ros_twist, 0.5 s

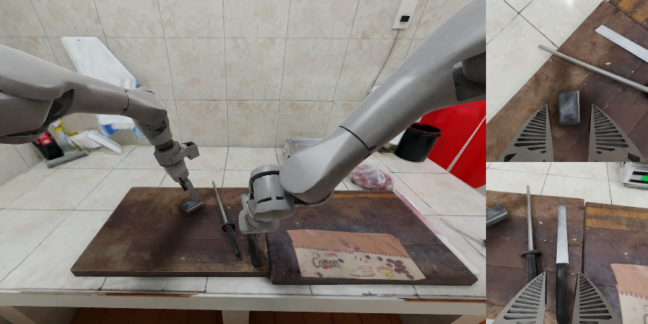R 472 -8 122, 47 4 -88, 9 -100 0, 52. L 652 239 112, 14 -16 -98, -75 -67 0, 74. Base. Camera 54 28 643, 84 0 -54, 0 -100 0

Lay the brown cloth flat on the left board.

right_twist: {linear: {x: 0.002, y: -0.002, z: 0.026}, angular: {x: 0.00, y: 0.00, z: 0.00}}
right_gripper: {position: 0.053}
left_twist: {linear: {x: -0.002, y: -0.001, z: 0.020}, angular: {x: -0.01, y: 0.00, z: 0.00}}
left_gripper: {position: 0.075}
cmd_vel: {linear: {x: 0.000, y: 0.000}, angular: {z: 0.000}}
